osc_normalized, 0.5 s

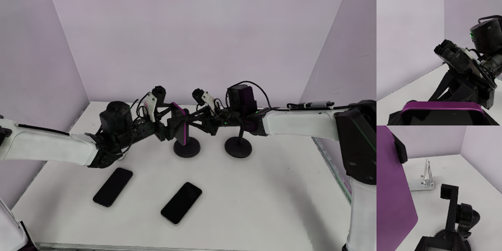R 405 -3 197, 32 88 -36, 94 -33 5, 25. L 357 45 261, 63 -78 2, -78 -63 -5, 71. Camera -152 -2 645, 76 2 -65, 3 -100 1

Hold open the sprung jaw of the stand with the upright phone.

[-0.001, 0.000, 0.005, 0.000, 0.000, 0.000, 1.00, -0.055, 0.019, 0.027, 0.000, 0.000, 0.000, 0.37]
